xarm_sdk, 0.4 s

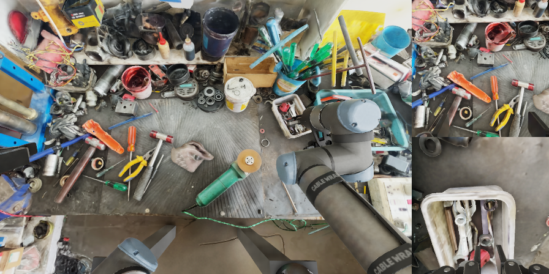R 573 -336 93, 34 3 -94, -28 96 -7, 20. L 376 362 428, 49 -1 -87, 0 -100 1, 88. Camera 294 -10 795, 28 1 -96, 2 -100 -1
right.set_servo_cartesian([573.0, -336.3, 92.9, -176.0, 19.5, -162.5])
right.set_gripper_position(192)
left.set_servo_cartesian([376.4, 361.8, 428.3, 179.1, -29.2, 0.2])
left.set_gripper_position(850)

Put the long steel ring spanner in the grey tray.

right.set_servo_cartesian([575.4, -394.5, 91.8, -173.8, 18.4, -152.1])
right.set_gripper_position(195)
